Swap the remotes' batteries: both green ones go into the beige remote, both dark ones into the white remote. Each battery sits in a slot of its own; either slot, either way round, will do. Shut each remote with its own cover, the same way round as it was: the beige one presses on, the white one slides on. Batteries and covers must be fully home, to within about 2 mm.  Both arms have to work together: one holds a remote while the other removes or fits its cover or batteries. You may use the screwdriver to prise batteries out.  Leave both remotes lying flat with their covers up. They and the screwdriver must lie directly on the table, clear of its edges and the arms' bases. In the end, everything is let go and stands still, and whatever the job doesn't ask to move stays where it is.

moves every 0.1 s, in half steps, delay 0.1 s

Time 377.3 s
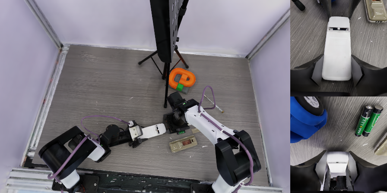C567 R528724303492600499528501404046 L502724296591529530532499405055

R492502497 L491518503497496508490
R492500497 L491518503497496508490
R492500497 L491518503497496508490
R492500497 L491518503497496508490
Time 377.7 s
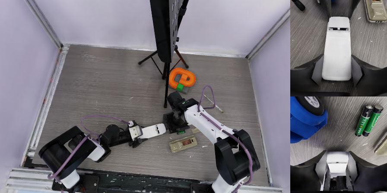C567 R528724303492600498529500404046 L502724296591529530532499405055

R494500499 L491518503499496508490
R494502499 L491518503499496508490
R496502499 L491518503497496508490
R496502499 L491518503497496508490
R496502499 L491518503497496508490
R496502499 L491518503497496508490
R496502499 L491518503497496508490
R496502499 L491518503499496508490
R496500499 L491518503497496508490
R496500499 L491518503497496508490
R496502499 L491518503497496508490
R500500500 L491518503497496508490
R504500503500502500490 L491518503499496508490
R504500503500502500514 L491518503499496508490
R504500503500502500513 L491518503497496508490
R504500503500502500512 L491518503497496508490
